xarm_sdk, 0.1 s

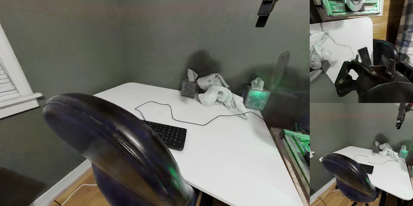R 316 -7 441, 9 16 -98, 9 98 17, 89. Camera 351 459 389, 48 -76 -44, -85 -53 0
arm.set_servo_cartesian([316.3, -7.0, 441.5, 170.2, 4.1, 173.8])
arm.set_gripper_position(848)

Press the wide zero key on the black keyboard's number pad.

arm.set_servo_cartesian([322.9, -3.8, 431.3, 170.5, 3.8, 174.3])
arm.set_gripper_position(468)
